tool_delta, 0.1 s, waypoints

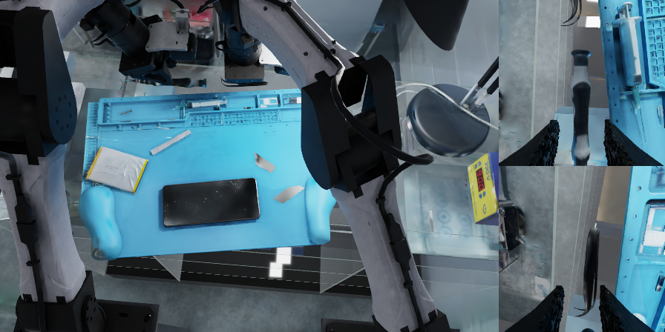R 3 671 461, -1 99 16, 4 16 -99, 31. L -134 658 454, 42 91 -1, -5 1 -100, 37. Camera 702, 2 93 38, 100 -2 0

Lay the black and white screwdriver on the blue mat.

R500503509497500499499 L497498509503500501499
